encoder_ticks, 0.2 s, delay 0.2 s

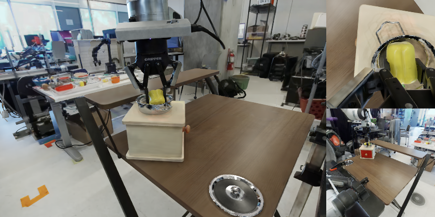R joints 35 53 -16 -78 13 127 57, 671 283 144, -2 -3 -100, 65 76 -3, 40. Camera 342 559 287, 69 -62 -37, -68 -73 -4
2442,2648,1869,1165,2195,3491,2699,40

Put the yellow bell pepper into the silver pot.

2435,2649,1876,1158,2206,3516,2690,1
